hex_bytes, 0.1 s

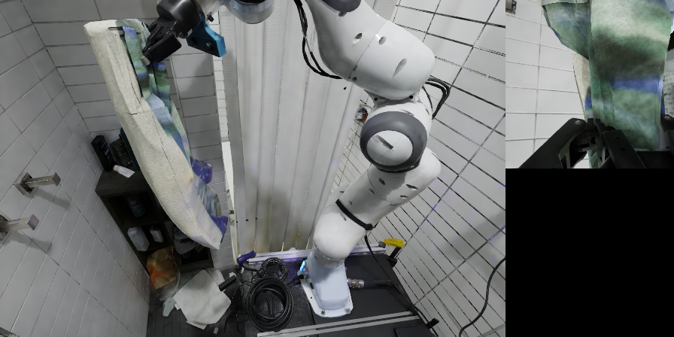R -239 153 490, -63 51 -58, 68 0 -74, 34. Camera 906, 0 65 76, 100 0 0

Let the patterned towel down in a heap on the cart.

7C88BC77D79F8017C2FFE
